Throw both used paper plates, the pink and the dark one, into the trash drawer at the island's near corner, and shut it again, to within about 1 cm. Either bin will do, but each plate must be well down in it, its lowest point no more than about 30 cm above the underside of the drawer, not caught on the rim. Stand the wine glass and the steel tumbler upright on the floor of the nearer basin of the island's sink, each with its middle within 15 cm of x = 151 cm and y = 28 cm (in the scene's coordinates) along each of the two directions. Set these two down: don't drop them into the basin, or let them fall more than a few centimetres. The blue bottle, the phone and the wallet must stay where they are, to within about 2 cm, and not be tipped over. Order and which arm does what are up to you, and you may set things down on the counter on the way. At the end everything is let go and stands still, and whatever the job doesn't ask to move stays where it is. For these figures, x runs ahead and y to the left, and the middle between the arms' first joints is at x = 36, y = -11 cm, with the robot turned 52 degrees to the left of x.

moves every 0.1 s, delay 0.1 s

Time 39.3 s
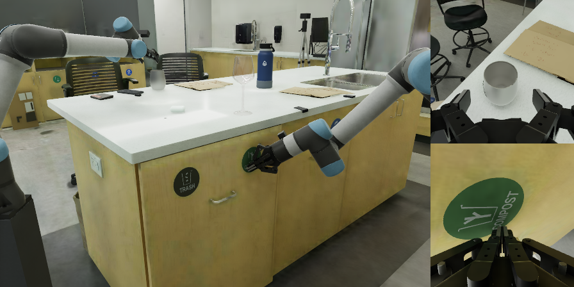C519 R529621528421557523555582484001 L413542695525564573595500468085

R493506510
R496506506
R498506503
R500506501
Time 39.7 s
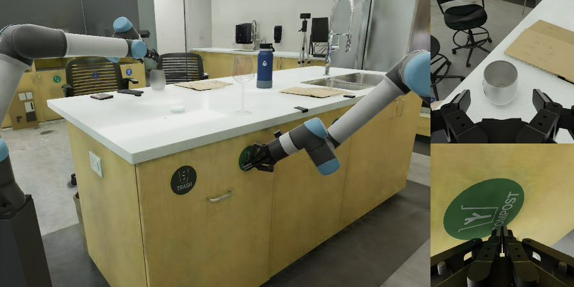C519 R527621531421557523555582484001 L413542695525564573595500468085

R500506501
R501505500
R501504500
R501502500
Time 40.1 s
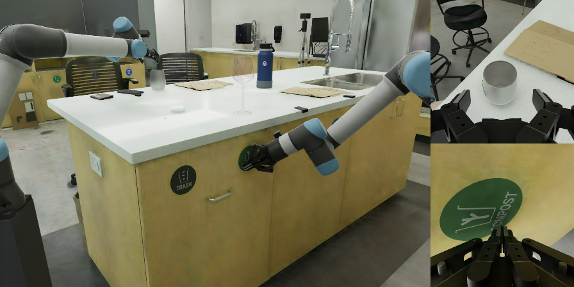C519 R527622532421557523555582484001 L413542695525564573595500468085

hold
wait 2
R509493497
R519486494
R534469491501499500499
